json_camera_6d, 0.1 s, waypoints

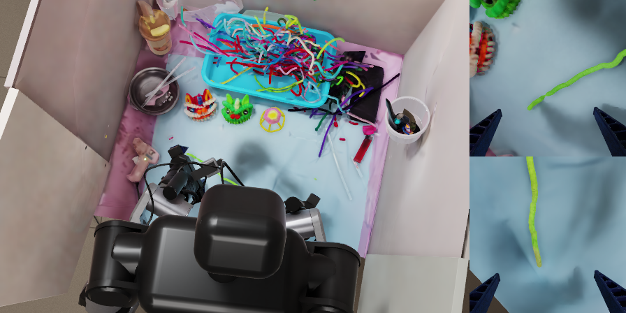R 179 181 1654, 5 4 100, 54 -84 1, 103. L -114 24 1673, 24 -35 91, 43 87 22, 103. Camera 1706, 0 -15 -99
{"right": {"position": [0.179, 0.181, 1.654], "rotation": [-0.843, -0.535, 0.059, 0.537, -0.844, 0.008], "gripper": 0.103}, "left": {"position": [-0.114, 0.024, 1.673], "rotation": [0.868, -0.340, -0.362, 0.433, 0.874, 0.218], "gripper": 0.103}}

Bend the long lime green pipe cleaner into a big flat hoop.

{"right": {"position": [0.179, 0.181, 1.653], "rotation": [-0.842, -0.536, 0.066, 0.537, -0.843, 0.006], "gripper": 0.103}, "left": {"position": [-0.093, 0.016, 1.665], "rotation": [0.987, -0.023, -0.162, 0.064, 0.966, 0.251], "gripper": 0.103}}
